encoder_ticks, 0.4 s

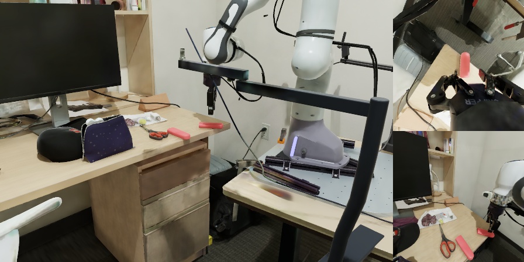R joints 8 0 -11 -153 1 153 -32, 418 -24 77, 0 0 -100, -48 88 0, 68. Camera -342 1090 481, 57 -75 -35, -80 -60 0
2137,2045,1922,310,2059,3784,1688,68

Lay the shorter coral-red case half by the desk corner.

2139,2051,1920,315,2069,3789,1678,68
